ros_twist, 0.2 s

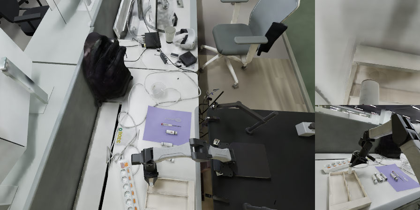R 448 169 92, -4 45 -89, -98 -17 -4, 20. Camera 415 208 1155, 2 -45 -89, -100 -6 0

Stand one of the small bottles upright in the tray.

twist: {linear: {x: 0.002, y: -0.003, z: -0.022}, angular: {x: -0.01, y: 0.04, z: 0.01}}
gripper: {position: 0.000}
